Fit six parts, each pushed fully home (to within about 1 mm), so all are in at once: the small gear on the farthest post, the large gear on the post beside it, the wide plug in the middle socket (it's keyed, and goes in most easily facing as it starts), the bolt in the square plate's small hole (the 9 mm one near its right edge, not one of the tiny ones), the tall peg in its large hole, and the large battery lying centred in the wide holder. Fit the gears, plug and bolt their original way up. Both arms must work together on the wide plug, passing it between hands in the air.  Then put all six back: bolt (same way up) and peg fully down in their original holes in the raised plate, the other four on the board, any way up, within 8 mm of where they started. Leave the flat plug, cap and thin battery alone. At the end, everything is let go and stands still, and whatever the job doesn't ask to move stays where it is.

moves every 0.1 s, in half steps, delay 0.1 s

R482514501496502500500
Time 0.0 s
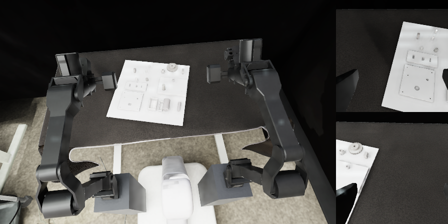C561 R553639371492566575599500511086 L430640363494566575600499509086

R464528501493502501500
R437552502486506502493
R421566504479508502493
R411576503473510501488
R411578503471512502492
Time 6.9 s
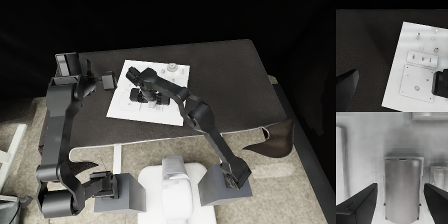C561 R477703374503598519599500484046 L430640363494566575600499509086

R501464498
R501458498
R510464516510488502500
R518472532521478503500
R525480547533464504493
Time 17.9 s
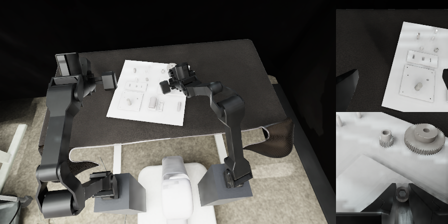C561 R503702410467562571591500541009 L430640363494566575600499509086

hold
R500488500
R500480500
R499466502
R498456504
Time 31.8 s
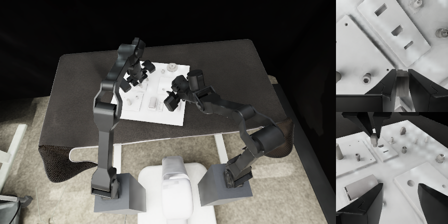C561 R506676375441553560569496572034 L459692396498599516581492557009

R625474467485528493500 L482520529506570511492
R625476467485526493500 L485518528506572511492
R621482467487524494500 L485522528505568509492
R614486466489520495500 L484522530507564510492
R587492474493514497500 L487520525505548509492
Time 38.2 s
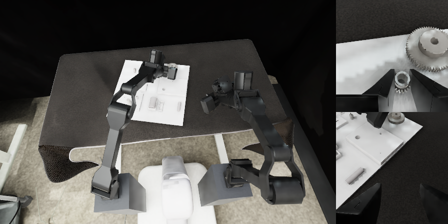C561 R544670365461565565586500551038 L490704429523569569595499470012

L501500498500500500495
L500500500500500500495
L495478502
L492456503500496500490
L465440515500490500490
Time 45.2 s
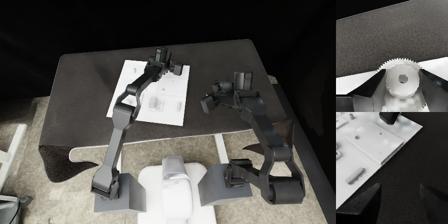C561 R544670365461565565586500551038 L494696435526558577595500468029

L387488482500484500490
L392502482500486500490
L396510481500488500490
L425514486500492500490
L449514492500494500490
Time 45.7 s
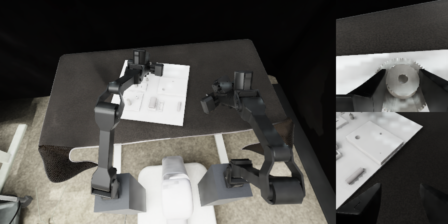C561 R544670365461565565586500551038 L468697431517558579598499480029

L480506495
L495502498
L498498499
hold
hold
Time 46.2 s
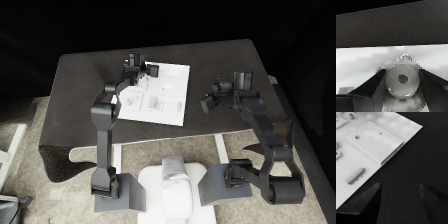C561 R544670365461565565586500551038 L466697430516558580598499481029

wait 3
L500504500
L502508501
L503508499
L501512498
L500512500
L502512501
L502524501
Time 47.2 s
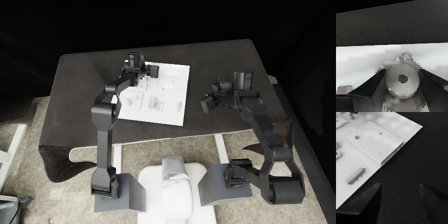C561 R544670365461565565586500551038 L466699430516558580598499481029

L502536501
L502526501
L498512499
hold
hold
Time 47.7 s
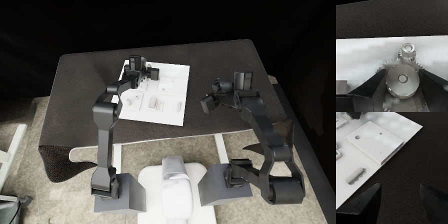C561 R544670365461565565586500551038 L466703430516558580598499481029

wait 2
L501502498500502500517
L501502498498502499517
L501492498498502499513
L499476502
L500466500
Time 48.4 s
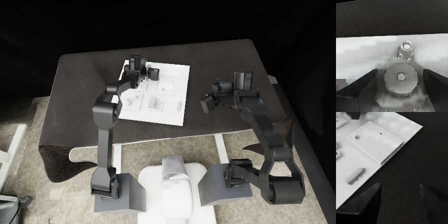C561 R544670365461565565586500551038 L466703430517559579598499480044

L500456500
L488466468500498500495
L472482437496496500495
L456502403490494502489
L448508388490494502495
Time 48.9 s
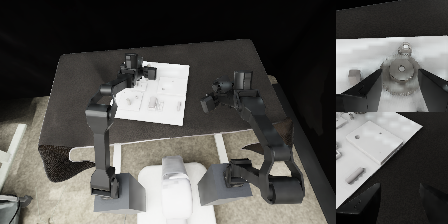C561 R544670365461565565586500551038 L461696419516561578598498481036

L457512406493494501495
L471514434496496500506
L485506469
L495500491
L499496502
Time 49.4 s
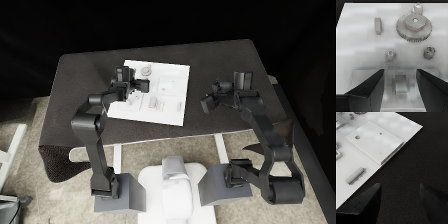C561 R544670365461565565586500551038 L454698405512564576599499485032

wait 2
L502516501500500500495
L504534502500498500495
L502536501
L500530500
L500514500500500500474
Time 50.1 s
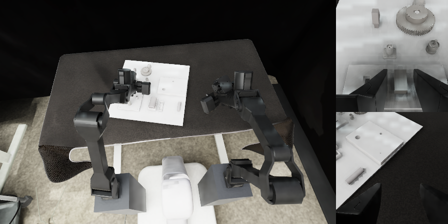C561 R544670365461565565586500551038 L455703405512564576599499485026

L500506500500500500474
L500500500500500500488
L503500499500500500491
L503500499500500500491
L500500500500500500491
L500488500
L498480499
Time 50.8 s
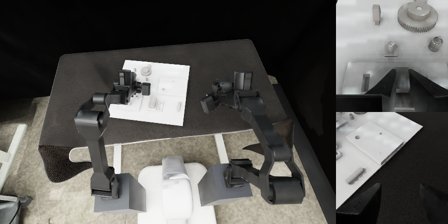C561 R544670365461565565586500551038 L454704405511564576599499486009

L500466500
L500460500
L533468510500502500491
L563482522500504500491
L603492534501508498491
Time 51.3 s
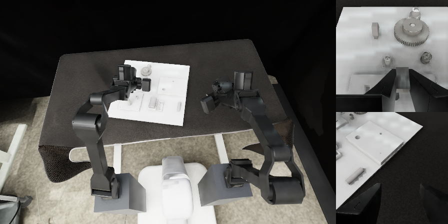C561 R544670365461565565586500551038 L458696406512564576599499485009

L620496541501508498491
L627498545502510501491
L627502545500512500491
L627504545500512500491
L628504547501510498491
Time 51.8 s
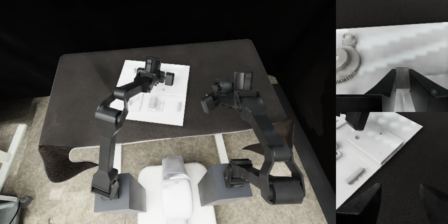C561 R544670365461565565586500551038 L491697418520564575597499475009

L624510546501510498491
L619512543500510500491
L589516532500506500491
L561512521
L530506511
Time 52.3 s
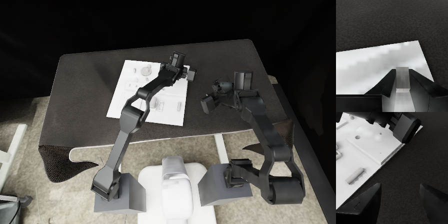C561 R544670365461565565586500551038 L516701426525563573595499468009

L507504503
hold
hold
hold
hold
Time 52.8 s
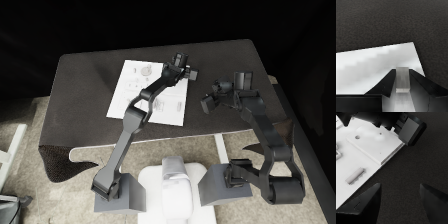C561 R544670365461565565586500551038 L518702427525563573595499468009

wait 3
L498506504
L499516502
L499512502502500501515
L500506500502500501515
L500502500500500500515
hold
hold
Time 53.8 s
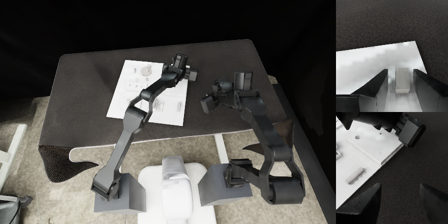C561 R544670365461565565586500551038 L518703427525563574595499469024

hold
hold
L500490500
L500478500
L498466499
L498458499
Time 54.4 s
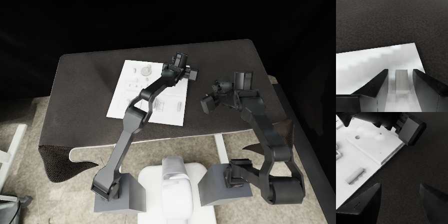C561 R544670365461565565586500551038 L518700427525563573595499469024

L466470502
L435484503502496501500
L398500506503492499517
L378504508504490500517
L369506508504488500519
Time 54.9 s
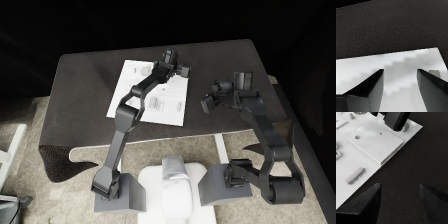C561 R544670365461565565586500551038 L500696428522562576596499473044

L369504508504488500508
L371508507503488499506
L378508508503490499500
L407508506502492501500
L435508503
